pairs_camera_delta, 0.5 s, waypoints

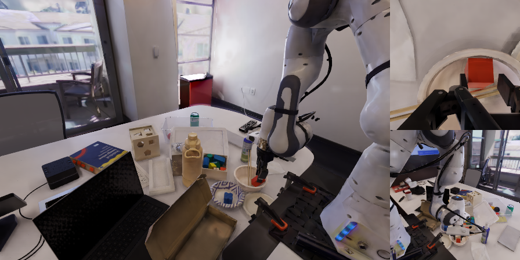R 293 215 869, -4 88 48, -19 47 -86, 43. Camera 662, 2 -88 -48

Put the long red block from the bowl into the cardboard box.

position x=+2 y=+2 z=+6 rotation rx=+0.2 ry=+0.6 rz=-1.0 grip=-43
